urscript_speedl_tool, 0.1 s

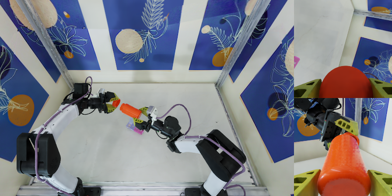R -56 630 400, -88 -12 46, 47 1 88, 52. L -173 629 480, 87 38 32, 29 -91 29, 50. Camera 860, -1 78 63, 100 1 0

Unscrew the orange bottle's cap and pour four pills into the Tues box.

speedl(in_tool([0.000, 0.000, 0.000, 0.00, 0.02, -0.03]), a=5) # right
rq_move(140) # right
speedl(in_tool([0.006, 0.002, 0.002, 0.00, 0.00, 0.00]), a=5) # left
rq_move(149) # left
